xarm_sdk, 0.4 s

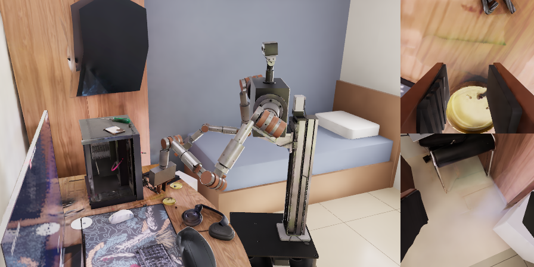R 660 -452 -55, 74 2 -67, 1 -100 -2, 72. L 656 327 58, 12 -12 -99, -66 -75 1, 26. Base. Camera 367 1987 988, 5 -94 -34, -100 -5 0
right.set_servo_cartesian([659.9, -452.1, -55.4, -178.5, -48.1, -0.5])
right.set_gripper_position(850)
left.set_servo_cartesian([655.7, 327.0, 57.9, 179.6, -9.7, -41.2])
left.set_gripper_position(306)
base.move(0.0, 0.0, 0.0)

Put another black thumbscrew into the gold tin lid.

right.set_servo_cartesian([659.9, -452.2, -55.5, -178.5, -48.1, -0.6])
left.set_servo_cartesian([689.6, 381.3, 57.7, 179.9, -9.7, -64.3])
left.set_gripper_position(297)
